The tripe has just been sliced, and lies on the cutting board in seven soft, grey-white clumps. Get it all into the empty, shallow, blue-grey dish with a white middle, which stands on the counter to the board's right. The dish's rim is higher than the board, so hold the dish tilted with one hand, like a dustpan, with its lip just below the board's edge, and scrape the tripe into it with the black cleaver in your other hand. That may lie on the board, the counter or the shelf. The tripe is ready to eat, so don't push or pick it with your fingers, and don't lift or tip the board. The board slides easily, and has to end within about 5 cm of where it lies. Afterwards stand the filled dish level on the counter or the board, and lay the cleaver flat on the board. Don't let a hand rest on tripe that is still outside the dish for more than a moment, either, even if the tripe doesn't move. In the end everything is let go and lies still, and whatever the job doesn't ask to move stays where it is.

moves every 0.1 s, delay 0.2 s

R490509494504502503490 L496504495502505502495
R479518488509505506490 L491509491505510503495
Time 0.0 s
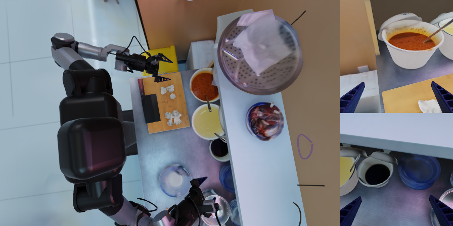C585 R547699179575558533538503408104e454701140 L501733335595529489489498401104e373683345

R477520486509506506494 L489512491505509504500
R477519486509506506490e468508499 L489513492504509504494
R476521486510506507490e466507499 L490511491504511504494
R478521486509506506494 L490511493504510505500
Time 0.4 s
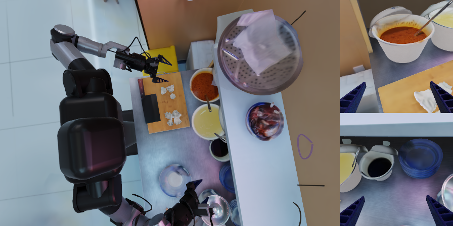C585 R540705175573559535532516407093e446704141 L498736331592533479477503403099e376676350

R478520486509506506489 L490511493504510505494
R475520486510506506490 L489511492504511504495
R477520486509505506494 L490510494503510504500
R477521485509505507490 L489510494503510505494
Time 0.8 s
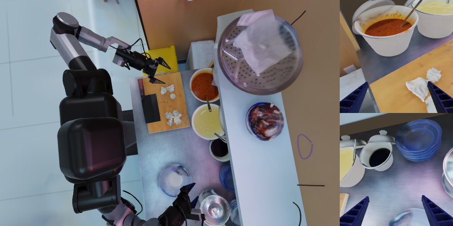C585 R530714170570561537523531408079e434708142 L494740327586540468462506408092e384667358

R476521484510506507490e471501506 L489510494504512505494
R478520485510506506494e472500505 L490510494503511504500
R477521486510506507490 L490509495503510504494
R475522485510507507490 L489508494504511504494
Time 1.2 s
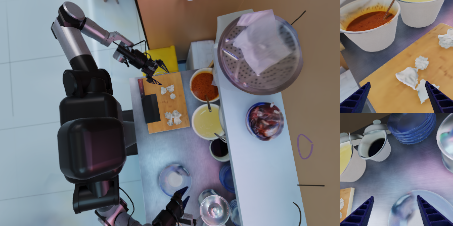C585 R521722165567561541513545412067e423710145 L490743325577547457448508415086e393658363

R478520486509506506494 L490506495503510504500
R478520486509506507489 L489506494503510505494
R475521485510506508490 L487507494504512505494
R477519487509506506494 L489506494503510504500
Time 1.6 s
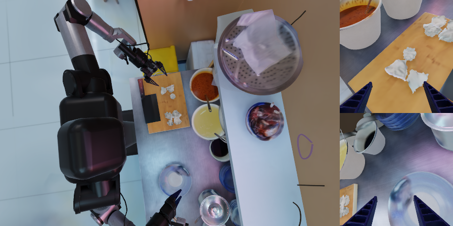C585 R512730160565561544502557418055e414710149 L486746322567553448435508424079e402652365

R478519487510506506494 L487505495503510504493
R476521486511506507495e482493501 L484504493504512504494
R478519487509506507500e484491498 L487504495504510504500
R477520487509506507500 L485504494504509504492
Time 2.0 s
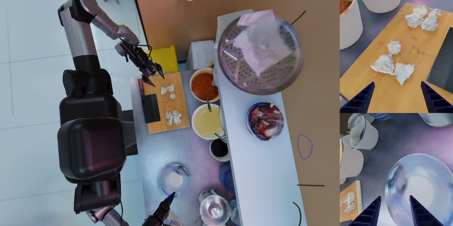C585 R503737155563561548490568427044e409710151 L480748319555559441423507436072e411646366

R476521487511506507500 L481503491504511504493
R478519488509506507500 L482502491503510504495
R479517488509506507500 L479502492504510505500
R476519487511506507500e491491495 L474502490505512505500
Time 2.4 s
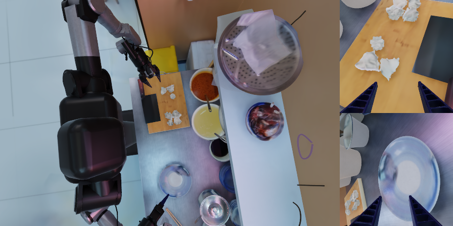C585 R494745150561560551478576438043e404708151 L474750317542566438414506449064e419640365

R479517488509506506500e491489494 L478501491504509504500
R478519489509506507500 L475501491505509504500
R478518489510506507500 L471501489506510504500
R480517489509505507500 L474500489505509504500
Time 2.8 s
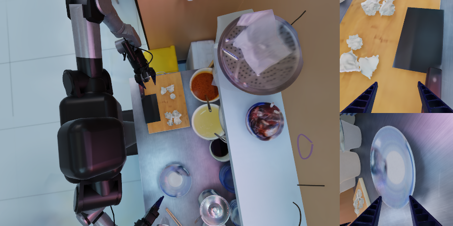C585 R485752145561558554467581451043e401705150 L465751314529572437408504462063e427634363

R490509494504503504500 L479501491503507503500
R495506498501502502500e495492495 L482502493503506502500
R496505500e494492496 L485502494503504502500
R494506501 L488501494502504502500
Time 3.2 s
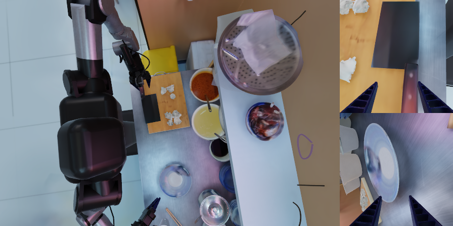C585 R480755142561556556461583460043e401704149 L455751310518577439404502473063e430630360

R496505501 L490501496501503501500
R496505501 L492501497501502501500
R496505501 L493501497501502501500
R497505501e498495496 L494500497
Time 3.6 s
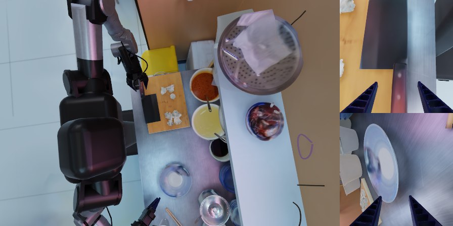C585 R480755142561556556460583460043e400702148 L450752308514579441403501478063e431629360

R497505501e497494496 L494501497501502501500
R495505501 L494501497
R495505501 L495500498501502501500
R496505501 L497500499
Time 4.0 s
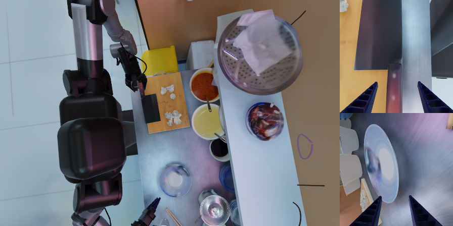C585 R480755142561556556461583460043e399701147 L448752308512580442402500480063e431629360

R497505501
R497505501
R496504501
R496504501
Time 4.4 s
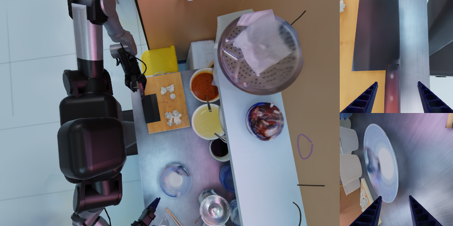C585 R480756142561556556460583460043e399701147 L447752307511581442402500481063e432628359

R497505501
R497505500
R497504500
R496499503
R495494506
R495493507501504502500
R498492506500508501500
R497497508500511501500
R496500508500513501500
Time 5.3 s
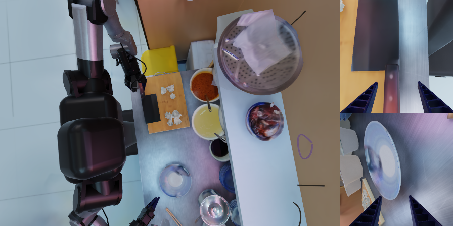C585 R479754144561557555457582462043e396700148 L447752307510581442402499482063e432628359

R497501506500508501500
R498501504500504500500
R498502504500504500500
R497503505500505500500
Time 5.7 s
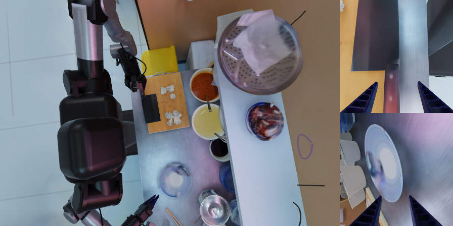C585 R478753147568558545451582470043e389701158 L447752307510581442402499482063e432628359

R498503506500505500500
R498503505500504501500e489493507
R497503505500504501500e488490505
R497502504
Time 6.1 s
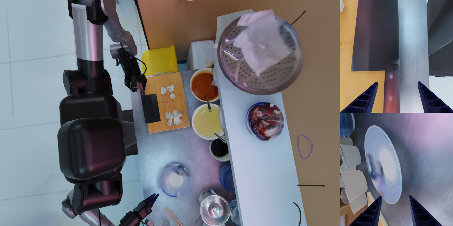C585 R477754149571558541449582473043e386701162 L447752307510581442402499482063e432628359

R498501503
hold
hold
hold
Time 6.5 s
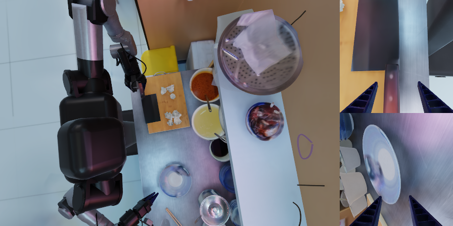C585 R477755150571558539448581474043e384699163 L447752307510581442402499482063e432629360

R508509505499501499500 L504510497500500500491
R516516508 L508519495500500500491
R514512508 L507515497500500499495
R512509505500500499500 L505511497500500499495
R512510505e504500493 L504511497
R512508506e502497491 L503510498
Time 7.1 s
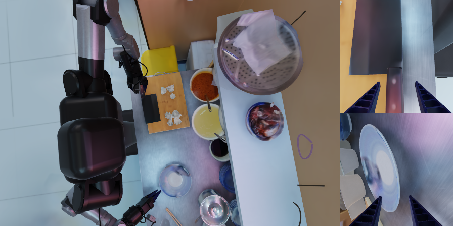C585 R481760152572558538448581474043e385701164 L449758305510581442402500482055e433635362

R507506505 L502508498
R507505504 L502507498
R508504504 L502507498
R506501503500499499500 L501505500
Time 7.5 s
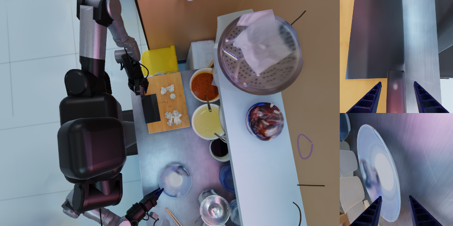C585 R485763154573558537449582474043e387701162 L450761304511581442402500482052e433639363

R505501502500499499495e500496492 L500504500500499500495
R505501502500500499495e500495491 L501504500500499500495
R503503502 L501504499
R504503502 L501504500
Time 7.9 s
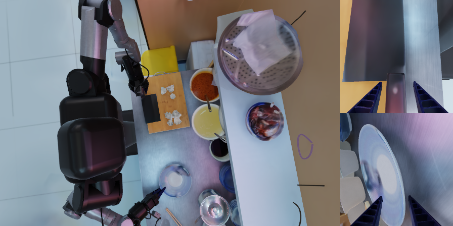C585 R488763155573557538450582474040e388702161 L450763303511581442402500481049e434642364

R506502502 L501504499
R504501502 L501504500
R502500501500500500462 L500503502501500500460
R501500500500500500462e500497495 L500502503501500500460
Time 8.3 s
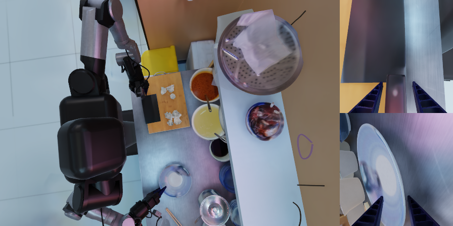C585 R489764156573557538450582474039e388701160 L451764302511580441402500481047e434644364

R501500500500499500476e500497495 L500501502500500500467
R500500500500499501495 L500500501500500500473
L500500501500500500473
R502498500 L500500501500500500473
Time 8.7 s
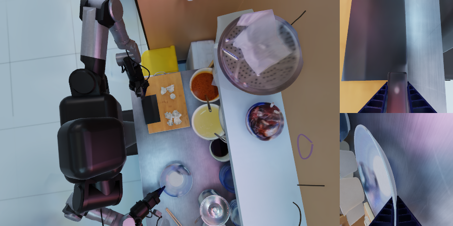C585 R489764156573557538449582474005e388701159 L451765302511581442402500481029e434644364

R502498500
R502499500
hold
hold
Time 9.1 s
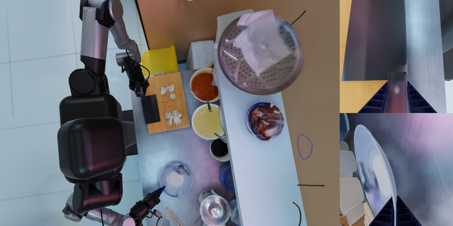C585 R489764156573557538449582474005e388701159 L451765302511581442402500481029e434644364

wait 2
R500494505500499500496 L500486500
R501487509499498500496 L500471500498500500490
R503486516497493501496 L502467495495497500490
R505488520495489501496 L502472497495494501490
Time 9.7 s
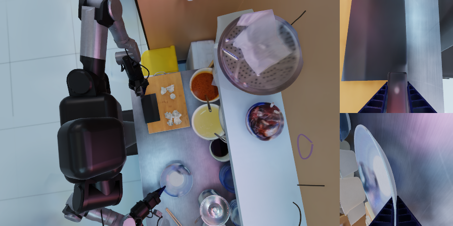C585 R490762157572557539449582474005e388700158 L450761303511581442402499481029e433641364

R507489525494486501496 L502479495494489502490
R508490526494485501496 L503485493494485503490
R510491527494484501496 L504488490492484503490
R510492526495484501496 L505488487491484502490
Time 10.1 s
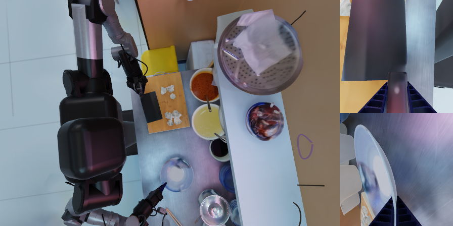C585 R492758164566561544452579463005e389698154 L451752303515578439404496472029e430632361

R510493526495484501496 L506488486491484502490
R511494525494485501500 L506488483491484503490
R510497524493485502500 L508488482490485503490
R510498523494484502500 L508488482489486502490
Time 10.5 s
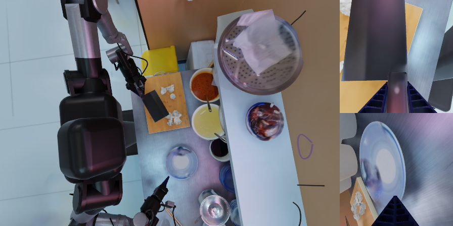C585 R496755176553566553462574445000e399697144 L453748299528572436416487448029e423633363

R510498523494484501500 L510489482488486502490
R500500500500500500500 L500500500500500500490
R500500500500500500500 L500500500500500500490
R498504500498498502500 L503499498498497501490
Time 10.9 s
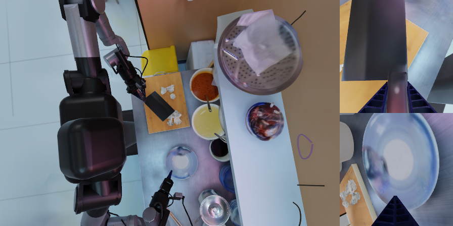C585 R500753184540571557472569433000e410697137 L456745294538565434428476435029e419636364

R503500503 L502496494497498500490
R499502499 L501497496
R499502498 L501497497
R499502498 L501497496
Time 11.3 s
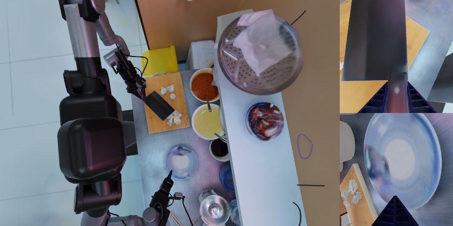C585 R500753185540571558472570434000e411697137 L456746295538566435428476435029e419636364

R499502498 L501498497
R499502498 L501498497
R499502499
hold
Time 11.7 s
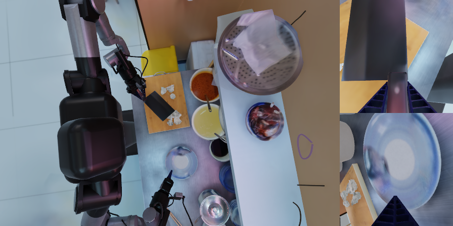C585 R500753185540571557472569434000e411697137 L456745294538565434428476435029e419636364

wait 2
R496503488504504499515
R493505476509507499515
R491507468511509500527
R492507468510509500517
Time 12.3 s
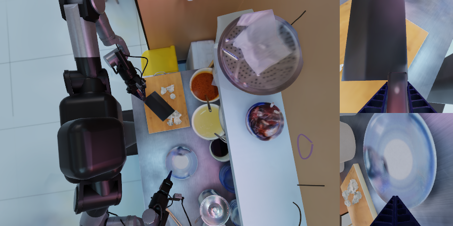C585 R499754182542568559472572437008e409698138 L456745294538565434428476435029e419636364

R493508473509508500521
R495509478508507500513
R503512493505505500507
R510513506502502500500
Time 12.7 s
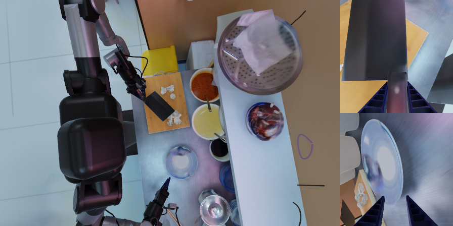C585 R496757171549560564466580451038e404699142 L456745294538565434428476435029e419636364

R513511515
R512510514
R509505509
R508502508
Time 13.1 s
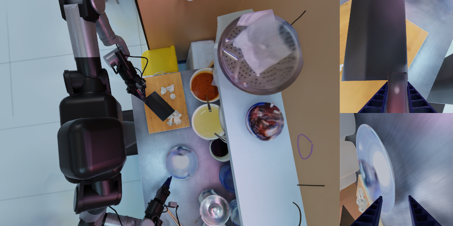C585 R498762172551558564464581454041e406702144 L456745294538565434428476435029e419636364

R508502508
R508501509
R505500506
R505499505
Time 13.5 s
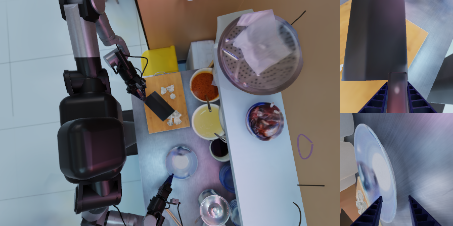C585 R501764175551558564464581454041e408704144 L456745294538565434428476435029e419636364

R505500506
R506499506
R505499506
R506499506
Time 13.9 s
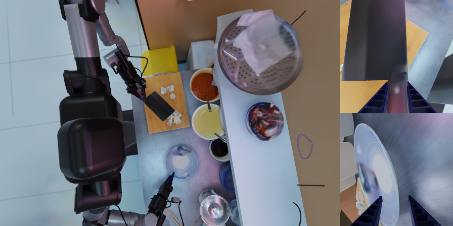C585 R502765177551558564464581454041e409705145 L456745294538565434428476435029e419636364

R505499506
R504499504501500499460
R502499502500500499460
R502499501500500500473
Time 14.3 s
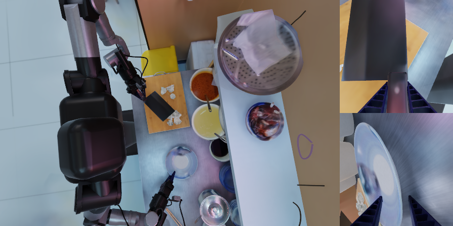C585 R503765179551558564464581455035e410705145 L456745294538565434428476435029e419636364

R502498501500500500492
R502497501
R502497501
R502498500
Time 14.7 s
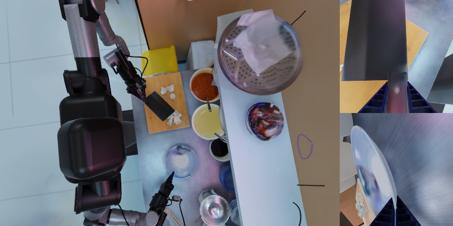C585 R503765179551558564464581454004e410706145 L456745294538565434428476435029e419636364

R502498500
hold
hold
hold
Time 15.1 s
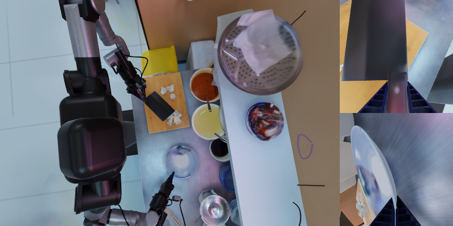C585 R504765179551558564464581454004e410706145 L456745294538565434428476435029e419636364

hold
R500493504499499500497 L508499489495495501490
R499487508498497500497 L517497478490490502490
R499487510496494501497 L520495474488488504490
R499490511494493502497 L519494476488489505490
R501490515493490501497 L516493480487490505490
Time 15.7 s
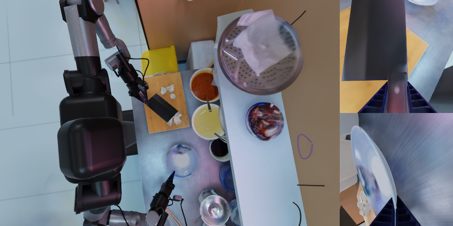C585 R504762181550558564465581453004e410705144 L460744290542561432433470432029e416641365

R501491517492489501497 L515493484487490505490
R502491516492489501497 L512495490487490506490
R502491516492488501497 L509495492487491506490
R502493515492489502497 L507496495487492506490
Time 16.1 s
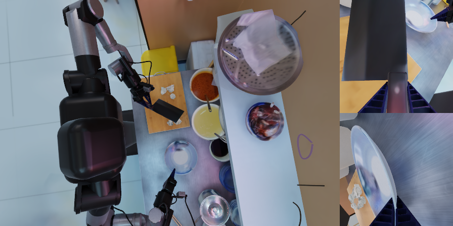C585 R505757186539567563470574440004e416701139 L468741280549550429449449430029e412652367

R502493515493490501497 L506495496487492507490
R502495515493490501497 L505496498487492507490
R502496514493491501497 L504495498487492507490
R502497513494492501497 L502497500487492507490
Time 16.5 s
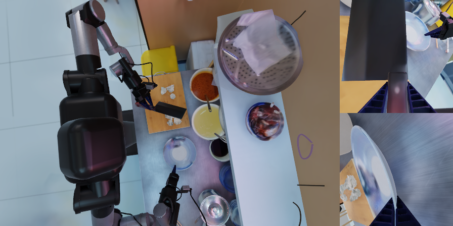C585 R506754192528574561478566428004e426699135 L471738277554540426464432437029e411657367

R501499513495493501497 L501497500487493506490
R501500508497496500497 L500500501492496504490
R500500506497496500497 L501499502494496504490
R500501505497496501497 L501498501493496504490
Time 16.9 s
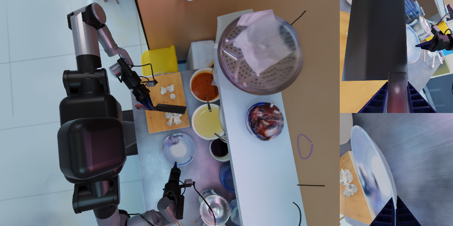C585 R506753198521579557485561422004e435698133 L472736277559531425477418448029e411661367

R501500507497496501497 L500499501492496504490
R501501504498498501497 L499501501494497503490
R501501502 L500499501492495504490
R500502500 L500498501488493506490
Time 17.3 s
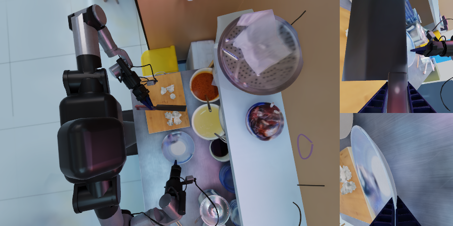C585 R506752200517581556489558419004e440698134 L472735277561526426484412455029e410663367

R500502499 L499499502486492508490
R500502498 L499499502486492508490
R500502498 L500499502487492507490
L500500501487492507490
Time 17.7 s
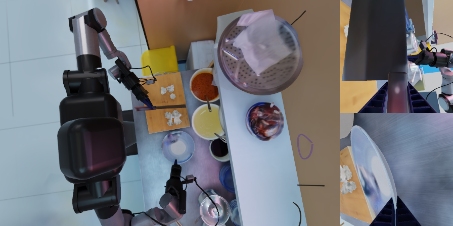C585 R507752201517581555489558419004e440698134 L473733277567519428495405471029e408667366

L499501501492495505490
L498502501498499502490
L498502501
L498502501
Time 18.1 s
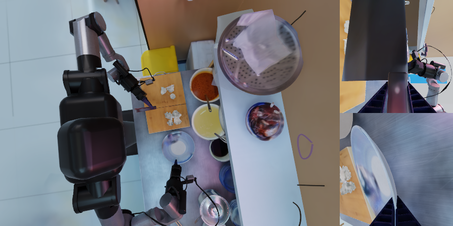C585 R507752200517582555489557419004e440698134 L473732278572513431504401485029e406671365

L499502501
hold
hold
hold
hold
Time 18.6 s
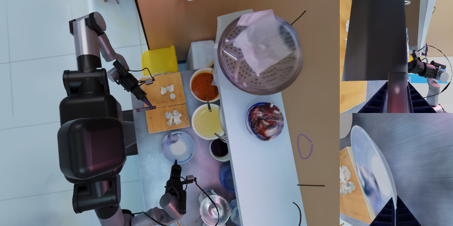C585 R507753200517582555489557419004e440698134 L473733278571514431504401484029e406672365

R500501503 L502513495500499500490
R499502505499500499497 L504526491
R499502506 L503525489500499500490
R499500507 L503518490
R499501507 L503508481498500499490
R500501507 L505502472
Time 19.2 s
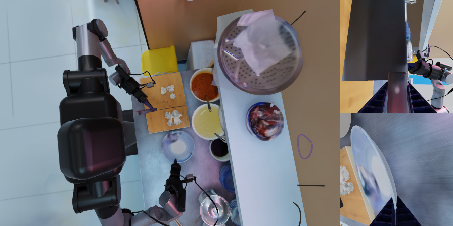C585 R506754201517582554489556418004e440699134 L474741274572514432504401485029e405681362

R501499505 L506499468497500499490
R501498503 L506497468496500499490
R501498502 L505499469496500500490
R502498502 L507499469497500500490
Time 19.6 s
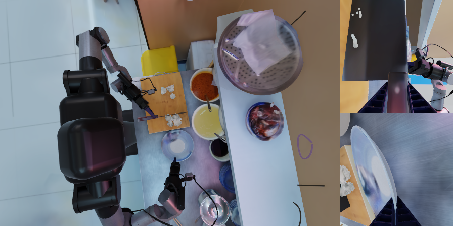C585 R506755203517582554489556418004e440699135 L476742263572511432503401488029e403690358

R502498502 L507499469497500499490
R501498502 L506499469497499499490
L505500473497500500490
L504500477496500500490
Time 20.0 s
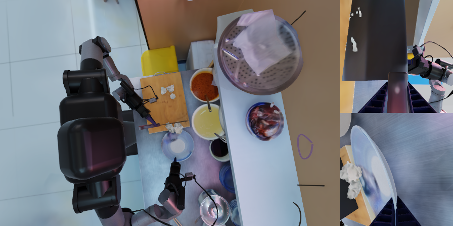C585 R506754203517582554489556418004e440699135 L478742251572507431502400492029e402700350

L504500478497500499490
L503499477497500499490
L503496478495500499490
L503494479493500499490
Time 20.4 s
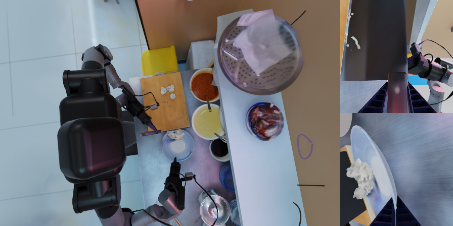C585 R506754203518582554489557418004e440699135 L480742241573503431501400497029e402708343

L501484496500500500490
L498475512507500502490
L498471517507500501490
L497480523503500500490
